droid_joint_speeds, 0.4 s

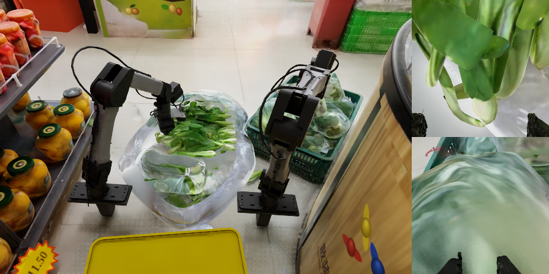R joints -27 76 69 -33 -11 -5, 362 -454 371, 75 -19 -64, -29 -96 -6, 19. L joints -29 119 81 -44 -12 34, 373 135 132, 21 12 -97, -86 -45 -24, 65. Camera -532 -103 917, 74 4 -67, 6 -100 1

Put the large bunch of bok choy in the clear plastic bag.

[0.01, 0.02, -0.25, 0.27, 0.05, 0.04, 0.94, 0.00, 0.00, 0.00, 0.00, 0.00, 0.00, 0.31]
